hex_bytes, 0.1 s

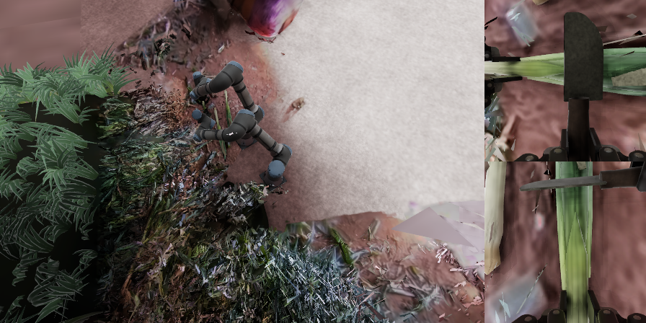R -351 1961 1372, 8 94 -35, -98 0 -21, 23. L -388 1931 1243, -12 86 50, 18 51 -84, 22. Camera 1993, 0 92 39, 100 0 0

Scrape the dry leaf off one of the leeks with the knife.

800800800800800800FF07FC88A7B0800800800FFF
